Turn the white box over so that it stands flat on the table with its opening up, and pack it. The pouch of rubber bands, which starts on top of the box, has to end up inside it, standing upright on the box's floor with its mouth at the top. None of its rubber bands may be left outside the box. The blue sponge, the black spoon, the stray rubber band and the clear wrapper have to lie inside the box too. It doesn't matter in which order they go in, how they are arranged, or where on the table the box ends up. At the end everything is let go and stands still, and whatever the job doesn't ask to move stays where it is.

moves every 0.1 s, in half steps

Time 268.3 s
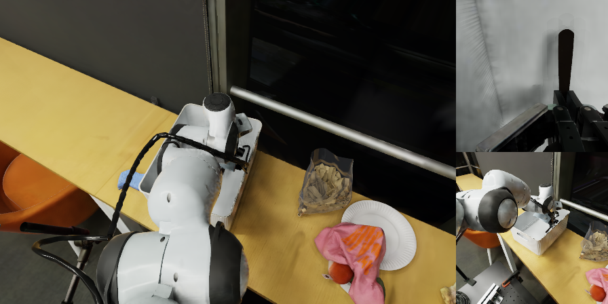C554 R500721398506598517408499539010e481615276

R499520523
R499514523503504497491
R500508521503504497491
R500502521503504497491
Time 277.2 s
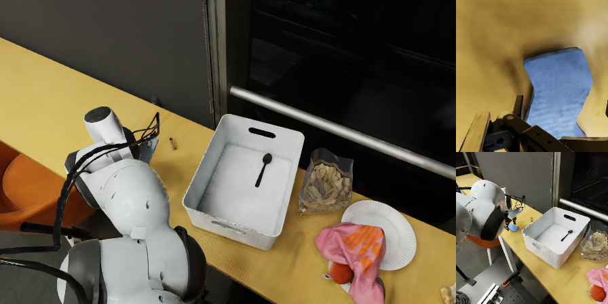C554 R418729378502600499484500401088e466622277

R498478514
R496482507
R495486503
R497490501
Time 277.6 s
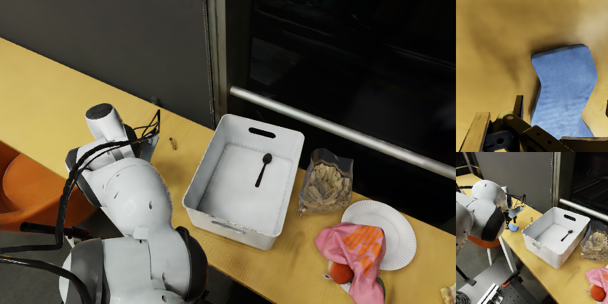C554 R417727380500600500484500401088e466622277

R499494497
R501498496
R502500494
R502500494
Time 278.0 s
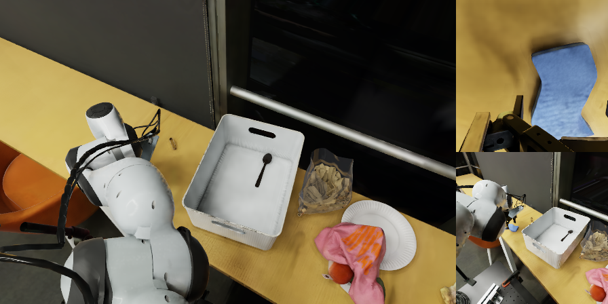C554 R417726380500600500484500401088e467622277

R501500496
hold
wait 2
R500508500501496498500
R500516500501494498500
